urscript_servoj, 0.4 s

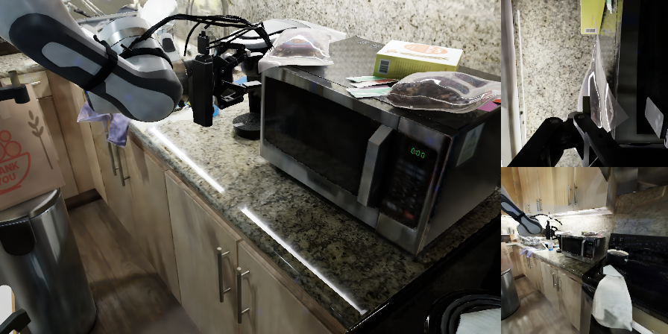R joints 29 10 -4 -115 -141 140 61, 714 269 309, 100 3 -5, -5 -1 -100, 57. Camera 308 -470 605, 39 75 -54, 88 -47 0
servoj([0.5140, 0.1819, -0.0693, -2.0046, -2.4643, 2.4391, 1.0600])
rq_move(89)

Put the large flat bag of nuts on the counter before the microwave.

servoj([0.5077, 0.2439, -0.0712, -1.9394, -2.4994, 2.4095, 1.0963])
